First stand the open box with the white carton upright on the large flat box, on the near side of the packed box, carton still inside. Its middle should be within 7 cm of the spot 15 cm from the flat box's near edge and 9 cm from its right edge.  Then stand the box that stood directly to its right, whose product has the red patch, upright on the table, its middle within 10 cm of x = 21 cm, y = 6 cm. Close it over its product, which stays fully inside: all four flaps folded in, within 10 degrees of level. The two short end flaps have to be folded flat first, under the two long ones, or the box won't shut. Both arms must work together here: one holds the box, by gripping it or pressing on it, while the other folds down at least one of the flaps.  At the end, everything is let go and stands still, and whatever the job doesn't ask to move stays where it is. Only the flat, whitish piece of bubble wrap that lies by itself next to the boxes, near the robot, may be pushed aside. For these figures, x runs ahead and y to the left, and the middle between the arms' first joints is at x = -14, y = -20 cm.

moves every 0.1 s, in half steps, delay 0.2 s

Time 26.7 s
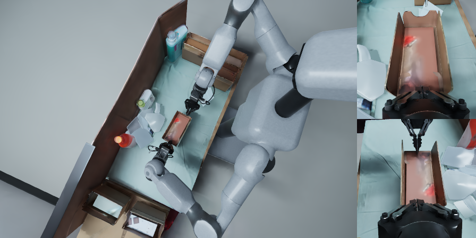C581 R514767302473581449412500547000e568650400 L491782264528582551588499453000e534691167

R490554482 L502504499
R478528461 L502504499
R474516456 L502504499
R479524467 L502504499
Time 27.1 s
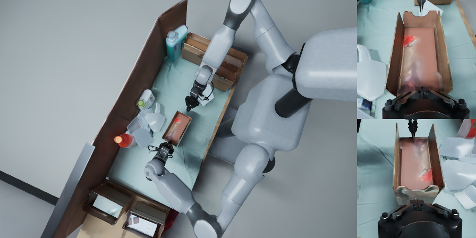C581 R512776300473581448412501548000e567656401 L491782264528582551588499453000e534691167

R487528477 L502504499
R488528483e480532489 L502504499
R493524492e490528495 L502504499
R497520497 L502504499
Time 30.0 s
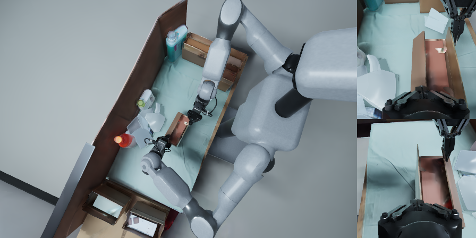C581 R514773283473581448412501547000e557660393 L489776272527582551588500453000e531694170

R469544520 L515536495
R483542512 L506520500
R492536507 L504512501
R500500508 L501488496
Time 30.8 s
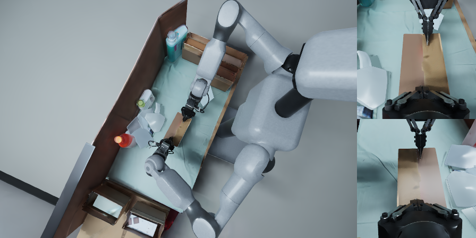C581 R508777289473581449412501548001e561660396 L492777268529582550588498452001e533692168

R542448575500500500524e589460558 L454446424500498500525
R543452573500500500535 L452448427501498502535
R540454569500500500524 L453452429499498502523
R530466551500500500521 L466464450501498502521
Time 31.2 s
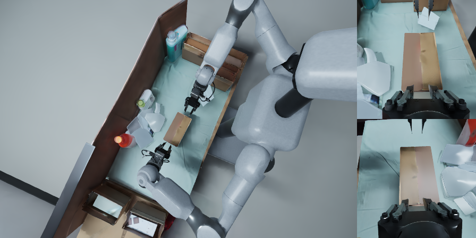C581 R516766304472581448412501548038e575652405 L484766254529582550588498452039e535686165

R519478534502500499510 L474476468501498502510
R510492514502498499506 L490490486500500500506
R502498506 L495496497
hold
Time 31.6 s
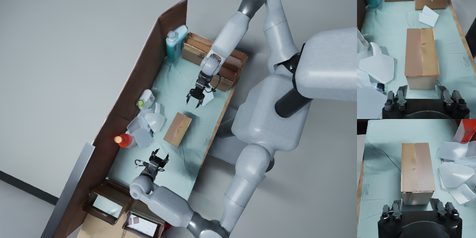C581 R520761311473581449412500548058e586648410 L480760246528582550588498453059e537684164

hold
hold
hold
hold
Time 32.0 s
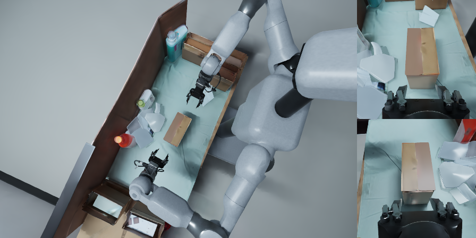C581 R520761311473582449412501547059e586648410 L479760246528582550588498453059e537684164

hold
hold
hold
hold
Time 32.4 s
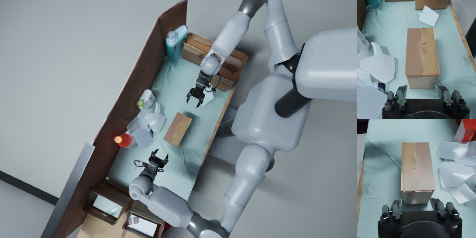C581 R520761311473582449412501547059e586648410 L479760246528582550588499452059e537684164

hold
hold
hold
hold
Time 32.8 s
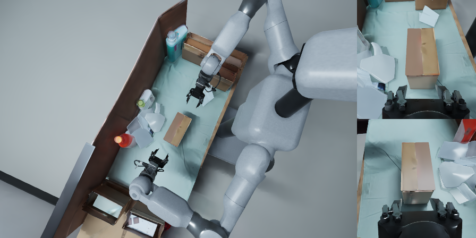C581 R520761311473582449412501547059e586648410 L479760246528582550588499452059e537684164

done
